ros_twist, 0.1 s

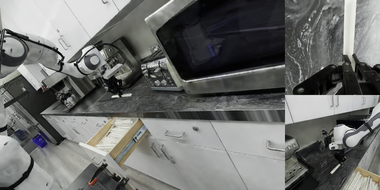R 593 280 57, 0 3 -100, -100 -3 0, 9. Camera 138 -698 333, 49 81 -32, 62 -58 -53

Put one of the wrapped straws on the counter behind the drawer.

twist: {linear: {x: 0.116, y: 0.014, z: -0.057}, angular: {x: 0.00, y: 0.00, z: 0.00}}
gripper: {position: 0.009}
